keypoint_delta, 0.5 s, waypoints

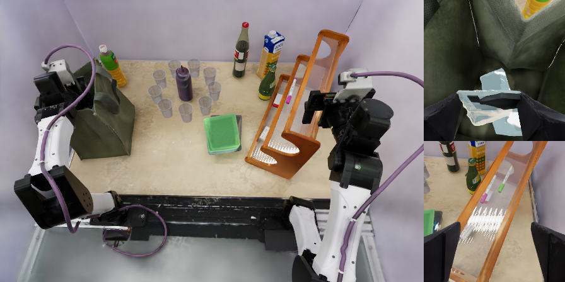R 311 522 391, 5 24 97, 100 -9 -3, 90. L -475 674 519, -30 54 79, 93 0 36, 68. Camera 890, 0 89 46, 100 0 0

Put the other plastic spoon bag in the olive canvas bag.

R500500500500500500500500500 L501500500522500508480500494
